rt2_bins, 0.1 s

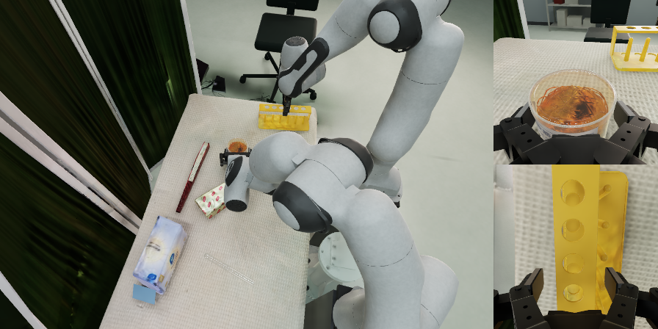R 361 -506 72, -1 0 -100, -19 98 0, 64. L 510 -253 41, 23 -90 -38, -97 -24 0, 85. Camera 319 378 1002, 12 -51 -85, -97 -24 0

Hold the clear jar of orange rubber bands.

0 128 128 128 128 128 128 63 128 128 128 128 128 128 0
